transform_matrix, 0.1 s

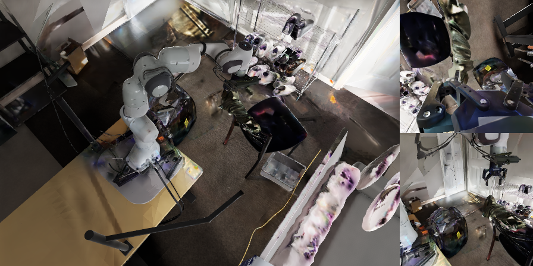R 528 -249 280, -2 1 -100, -83 56 3, 88. Camera -357 -661 1504, 38 29 -88, 61 -79 1
matrix: -0.555 -0.831 -0.022 0.528 -0.832 0.555 0.015 -0.249 0.000 0.026 -1.000 0.280; gripper: 0.088

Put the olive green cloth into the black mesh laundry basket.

matrix: -0.481 -0.876 -0.034 0.549 -0.876 0.481 0.016 -0.294 0.002 0.038 -0.999 0.235
